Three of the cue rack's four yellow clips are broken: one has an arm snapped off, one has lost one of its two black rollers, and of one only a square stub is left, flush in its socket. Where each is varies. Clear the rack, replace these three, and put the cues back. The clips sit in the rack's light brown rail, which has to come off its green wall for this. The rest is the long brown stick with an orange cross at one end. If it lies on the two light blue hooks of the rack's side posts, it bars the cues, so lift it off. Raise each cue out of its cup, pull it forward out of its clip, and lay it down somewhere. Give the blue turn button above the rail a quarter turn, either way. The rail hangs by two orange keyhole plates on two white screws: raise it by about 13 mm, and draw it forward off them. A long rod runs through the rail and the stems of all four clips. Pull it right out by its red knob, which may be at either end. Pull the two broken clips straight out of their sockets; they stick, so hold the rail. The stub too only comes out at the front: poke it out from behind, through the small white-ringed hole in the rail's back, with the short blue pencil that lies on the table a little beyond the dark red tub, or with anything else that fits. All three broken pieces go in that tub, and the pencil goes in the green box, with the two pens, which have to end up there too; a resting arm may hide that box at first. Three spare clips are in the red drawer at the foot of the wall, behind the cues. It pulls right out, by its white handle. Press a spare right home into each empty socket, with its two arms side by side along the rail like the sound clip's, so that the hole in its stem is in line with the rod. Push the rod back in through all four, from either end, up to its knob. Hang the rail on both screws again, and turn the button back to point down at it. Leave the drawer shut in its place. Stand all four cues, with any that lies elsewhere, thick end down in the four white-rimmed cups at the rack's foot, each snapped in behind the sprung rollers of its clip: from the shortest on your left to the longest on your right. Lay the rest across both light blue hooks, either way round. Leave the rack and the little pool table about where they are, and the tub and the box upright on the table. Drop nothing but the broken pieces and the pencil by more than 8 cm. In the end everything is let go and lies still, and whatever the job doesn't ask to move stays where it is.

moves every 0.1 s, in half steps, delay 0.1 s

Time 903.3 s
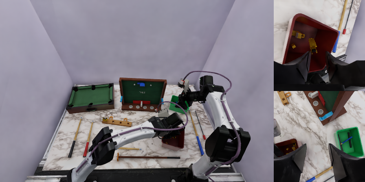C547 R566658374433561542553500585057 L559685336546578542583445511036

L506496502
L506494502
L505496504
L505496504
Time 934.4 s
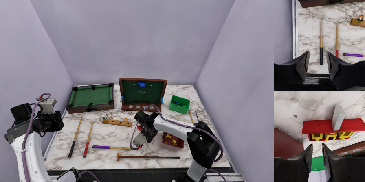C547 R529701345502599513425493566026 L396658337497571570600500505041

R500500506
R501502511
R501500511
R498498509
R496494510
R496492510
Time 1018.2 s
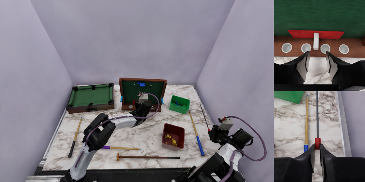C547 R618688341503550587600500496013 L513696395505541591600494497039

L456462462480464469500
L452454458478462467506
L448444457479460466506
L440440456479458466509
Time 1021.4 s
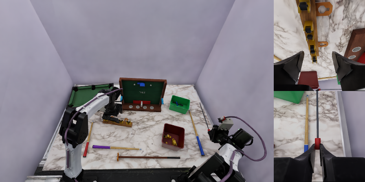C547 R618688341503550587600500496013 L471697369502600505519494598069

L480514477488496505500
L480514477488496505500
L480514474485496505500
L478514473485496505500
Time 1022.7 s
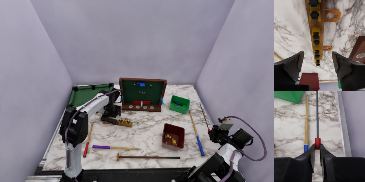C547 R618688341503550587600500496013 L468699367500600500517500599069

L500498503
L500498503
L500498503
L500498503
L499498504
L500498503
L500498503
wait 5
L505512515507500495500
L507524528514498493500
L507526525514498493500
L507530517510500495500
L504526511505500497500
L502526507
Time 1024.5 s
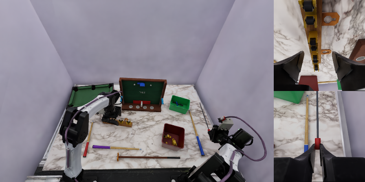C547 R618688341503550587600500496013 L469703368501600503517497599069

L500526500498500499500
L497524495
L497524492494500500500
L495526488493500502500
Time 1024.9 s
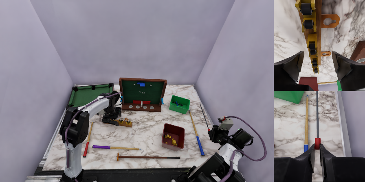C547 R618688341503550587600500496013 L469705368501600504517496599069

L496526489493500502500
L496526486493500502500
L495524488493500502500
L497520492
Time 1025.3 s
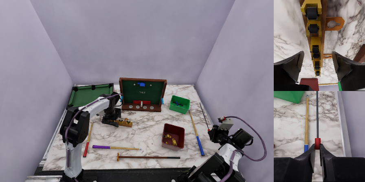C547 R618688341503550587600500496013 L468707366500600502517498599069

L498516496
L500514497
L500514497
L500514497
L500508497
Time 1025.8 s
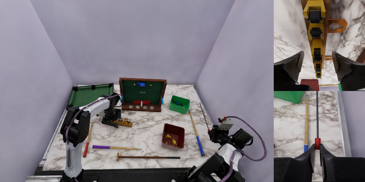C547 R618688341503550587600500496013 L468709366500600500517500599069

hold
hold
hold
hold
L500498500501500498460
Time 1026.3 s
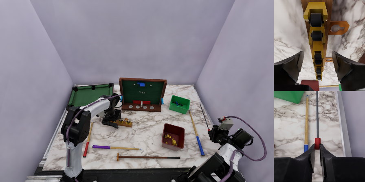C547 R618688341503550587600500496013 L468710366499600500517500599069

L500498500501500498460
L500498500501500498460
L500496500500500500467
L500496500500500500468
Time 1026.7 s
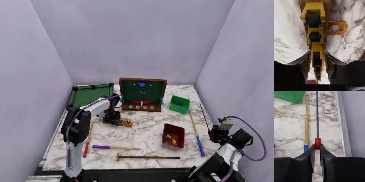C547 R618688341503550587600500496013 L468710366500600500517500599032

L500496500500500500468
L500496500
L500496500
L500496500
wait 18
R500502500 L496474486494500500490
L490452472490502502490
R475502483495502509490 L497446492501504498490
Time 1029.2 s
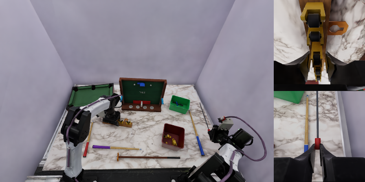C547 R618688341503550587600500496013 L468709365499600498517502599032

R447502469487506518490 L507446519518506492490
R429504456482508524490 L514454542530508487490
R415496455483502522490 L513454546537510485490
R405494454483496522490 L511458542539512483490
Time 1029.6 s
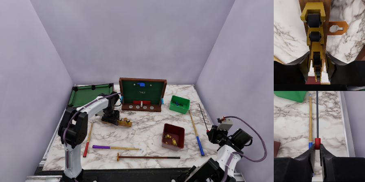C547 R613686338503552585600503495013 L467703364500600501518499598032

R399492454484490521490 L507458535539514483490
R398480461490482515490 L504454532541518483490
R401468467496474510490 L502450534544518483490
R405458472500468506490 L499448534544520483490
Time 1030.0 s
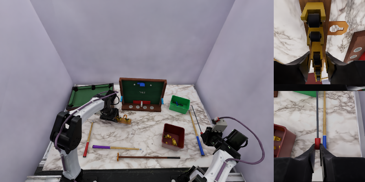C547 R600682333496555583600507500013 L466697367505599515522484596032

R426470481500474506490 L504460532536516486490
R414462483502468501490 L497452534540520485490
R403454484501462498490 L489444533544524483490
R399438494504464493490 L479432533550526480490
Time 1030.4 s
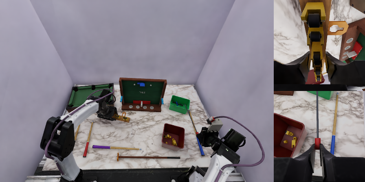C547 R590676331487553584599505512013 L464692368512596527526471592032

R408434505506472490490 L476416543557526478490
R420446515506480490490 L482416554558526476490
R432458523505488494490 L488424556557526478490
R450462530507496492490 L495438554550524483490
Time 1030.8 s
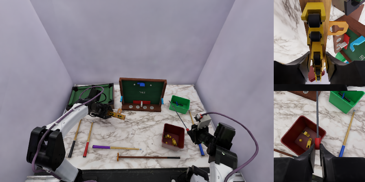C547 R573666331470551581593498536013 L458682370522588542529453583032

R450462533510494495490 L499440555549522484490
R446462538511492496490 L500438558549522484490
R436466540510486498490 L497432561550520483490
R454472534508492499490 L499440552544518486490
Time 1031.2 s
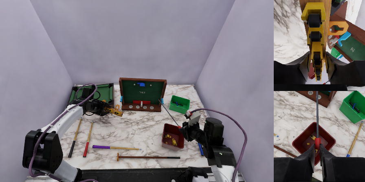C547 R561663334461550578588495547013 L454677375530580552530440574032

R453478523507486498490 L497430561551518484490
R451482513506478500490 L496420571558518482490
R433480519506472500490 L491418577561516482490
R415478527506468502490 L490422579560514483490
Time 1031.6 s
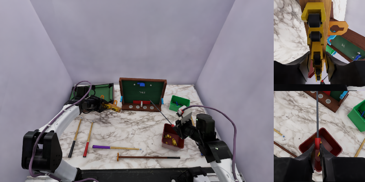C547 R553662336453551572582495557013 L451671381537570561528429564032

R417476534507472504490 L495434570554514487490
R416478535506472502490 L501446565552514487490
R416478532503472503490 L501458562550514488490
R425478528503474503490 L502468555546512490490
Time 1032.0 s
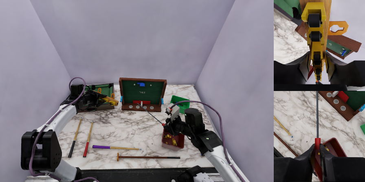C547 R540663338441554560570497571013 L449664388542555572524417550032

R427480526503474503490 L504478546543512490490
R432482523502476504490 L510478538540510490490
R431480522502474504490 L510480530539510489490
R440482519502478504490 L510480528535508491490
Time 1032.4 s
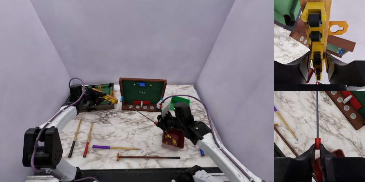C547 R529664341435557550561500579013 L448664392546545577522411540032

R461486514503484503490 L511476523534508492490
R476484509504490501490 L513474522534506492490
R485482505506494502490 L514484515527504494490
R489482504506494502490 L515494508517504496490
